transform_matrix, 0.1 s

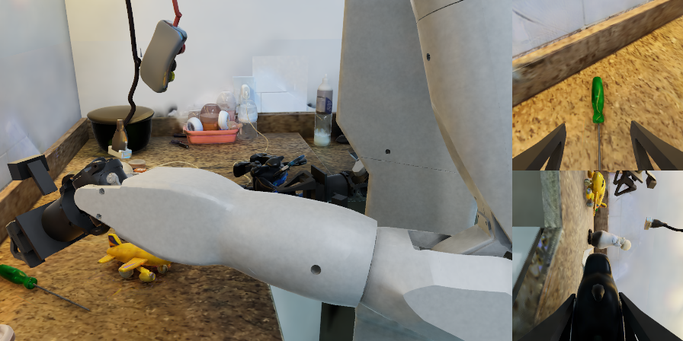R 288 -52 47, 66 75 -6, 5 3 100, 40. L 498 377 101, 82 -1 -57, 0 -100 1, 59. Camera -66 717 429, 45 -82 -35, -88 -48 0
right matrix: -0.747 0.053 0.662 0.288 0.664 0.029 0.747 -0.052 0.021 0.998 -0.057 0.047; gripper: 0.040
left matrix: 0.569 -0.005 0.823 0.498 0.006 -1.000 -0.010 0.377 0.823 0.010 -0.568 0.101; gripper: 0.059

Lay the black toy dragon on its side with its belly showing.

right gripper: 0.066
left matrix: 0.569 -0.004 0.822 0.498 0.006 -1.000 -0.009 0.378 0.822 0.010 -0.569 0.100; gripper: 0.060
